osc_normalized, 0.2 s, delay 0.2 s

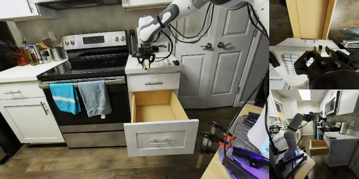R 746 -104 26, 13 -11 -98, 65 76 0, 45. Camera 59 607 321, 69 -58 -44, -67 -74 -7

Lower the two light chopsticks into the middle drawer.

[0.000, -0.002, -0.005, 0.000, 0.000, 0.000, -0.02]
